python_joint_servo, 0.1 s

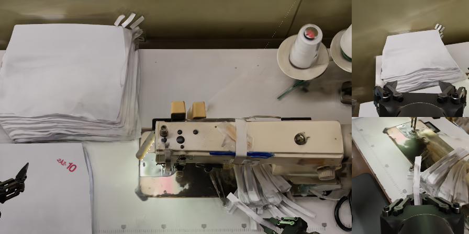R joints 37 -4 -127 119 38 -4 -2, 292 -244 58, 42 46 -78, 83 -54 13, 15. L joints 105 -37 -56 -125 -52 34 2, 413 337 210, 77 -22 -60, -26 -97 1, 89. Camera 114 -30 1335, 33 0 -94, -1 -100 0
right.servo_j([0.647, -0.063, -2.213, 2.085, 0.658, -0.066, -0.037])
right.gripper.move(0.015)
left.servo_j([1.826, -0.649, -0.984, -2.179, -0.902, 0.597, 0.034])
left.gripper.move(0.089)

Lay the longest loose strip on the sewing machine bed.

right.servo_j([0.597, 0.130, -2.262, 2.146, 0.757, -0.052, 0.197])
right.gripper.move(0.000)
